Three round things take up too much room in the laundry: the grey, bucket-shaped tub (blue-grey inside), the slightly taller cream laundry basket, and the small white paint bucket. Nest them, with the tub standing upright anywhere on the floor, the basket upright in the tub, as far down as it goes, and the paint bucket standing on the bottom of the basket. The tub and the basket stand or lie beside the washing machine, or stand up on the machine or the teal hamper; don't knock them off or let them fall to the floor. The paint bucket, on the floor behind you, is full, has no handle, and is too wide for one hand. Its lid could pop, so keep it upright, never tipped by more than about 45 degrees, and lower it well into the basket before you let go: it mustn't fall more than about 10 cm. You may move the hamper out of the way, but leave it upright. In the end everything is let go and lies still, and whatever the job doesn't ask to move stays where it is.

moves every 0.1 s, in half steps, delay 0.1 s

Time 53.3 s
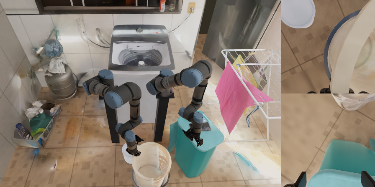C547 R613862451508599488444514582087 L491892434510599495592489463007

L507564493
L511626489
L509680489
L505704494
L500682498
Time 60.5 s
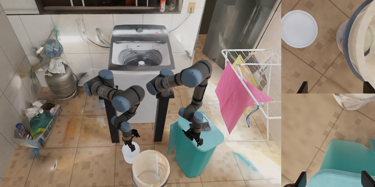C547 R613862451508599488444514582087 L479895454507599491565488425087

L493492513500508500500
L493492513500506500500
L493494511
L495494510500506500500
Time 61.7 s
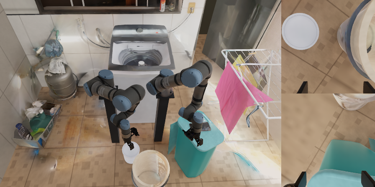C547 R613862451508599488444514582087 L477893457507599491560488421087

L497494508500504500500
L497496508
L497496506
L498498504
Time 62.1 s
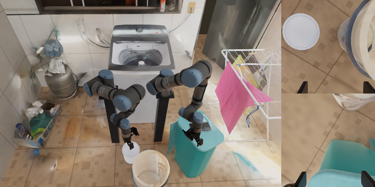C547 R613862451508599488444514582087 L477893458506599490559488420087

L498498504
hold
hold
hold
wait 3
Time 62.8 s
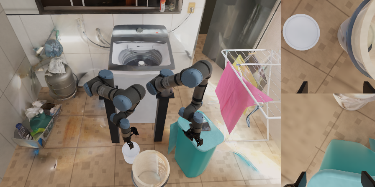C547 R613862451508599488444514582087 L476893459507599490559488420087

hold
L500510498500502500500
L498536496504506498500
L496576496509510493500
L488626497515516487500
L478674504522520480500
L463716515526526474500
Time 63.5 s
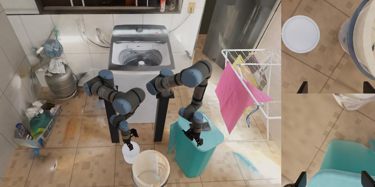C547 R613862451508599488444514582087 L476903458510599494554490417087

L449748532530528469500
L454698530522524476500
L444708549524524472500
L436714570524526470500
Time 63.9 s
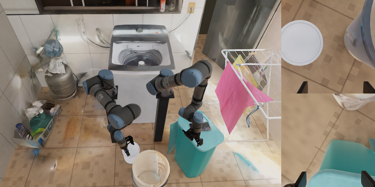C547 R613862451508599488444514582087 L471929461521598503544494410087

L424726595523530466500
L439678583518524472500
L436672600518524470500
L439658612516524471500
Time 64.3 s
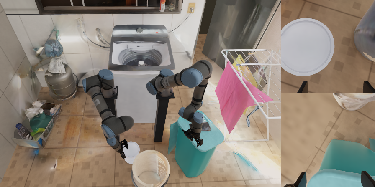C547 R613862451508599488444514582087 L463953470534594509533497406087

L440648621516522471500
L448628617512520473500
L460596596510516479500
L474562566507510485500
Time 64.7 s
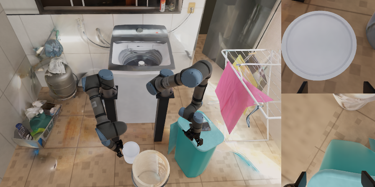C547 R613862451508599488444514582087 L457970484546588511525499403087

L483536542503506492500
L492518523
L495510512
L497504506
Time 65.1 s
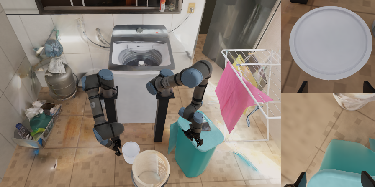C547 R613862451508599488444514582087 L455974488549587511522500402087

L498504504
hold
hold
hold
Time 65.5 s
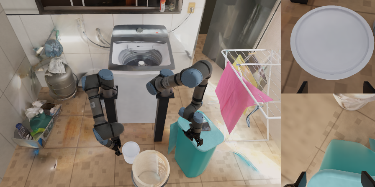C547 R613862451508599488444514582087 L455975489549586511522500402087

R486512501
R452542506504502502500
R403584516510506503500
R345630537517508507500
R293668566523512506500
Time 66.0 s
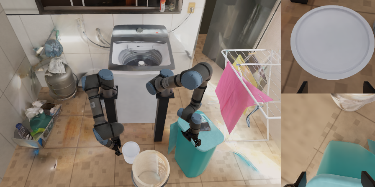C547 R606868451507599490445512583087 L455975489549586511522500402087

R325640561519510506500
R299654593522512504500
R286658628526514502500
R329626613520510502500
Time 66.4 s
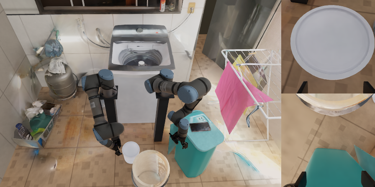C547 R582887460504600499449503586087 L455975489549586511522500402087

R320628646524512500500
R326620669524514498500
R365592640520510498500
R374584651520512496500
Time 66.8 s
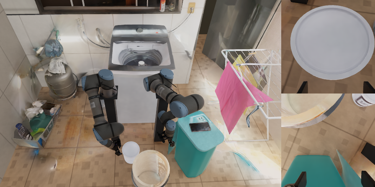C547 R560903477504600508454494588087 L455975489549586511522500402087

R396568645518510494500
R418554623514508495500
R443536591510506497500
R467522557506504498500
